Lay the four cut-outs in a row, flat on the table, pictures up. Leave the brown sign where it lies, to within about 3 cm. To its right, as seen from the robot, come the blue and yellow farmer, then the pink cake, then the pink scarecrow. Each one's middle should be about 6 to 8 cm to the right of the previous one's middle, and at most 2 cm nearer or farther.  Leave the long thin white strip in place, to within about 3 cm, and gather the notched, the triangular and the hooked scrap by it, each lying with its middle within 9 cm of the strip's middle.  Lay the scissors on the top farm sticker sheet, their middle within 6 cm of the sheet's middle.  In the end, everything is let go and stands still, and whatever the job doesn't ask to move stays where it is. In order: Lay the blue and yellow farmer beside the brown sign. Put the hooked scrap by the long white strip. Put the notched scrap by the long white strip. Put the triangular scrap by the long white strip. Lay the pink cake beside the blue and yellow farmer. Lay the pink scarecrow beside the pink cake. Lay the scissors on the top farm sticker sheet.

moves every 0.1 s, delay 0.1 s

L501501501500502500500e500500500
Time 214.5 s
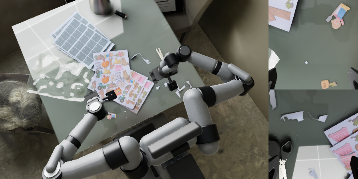C576 R532817345499600496411498455089e612759320 L448815304497600501547503412089e428727230

L501506502501506500500e500500501
L504510505502512501500e501500502
L506515504501516501500e501501504
L507517505502521501500e501501504
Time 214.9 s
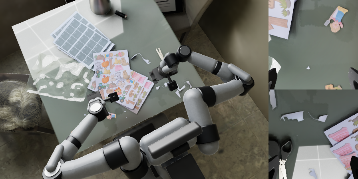C576 R532817345499600496411498455089e612759320 L451819305498600503533503406089e428727231

L510519502501524501500e501500504
L512522495499525501500e501500505
L512521492499526501500e501500505
L511520488498524500500e501499504
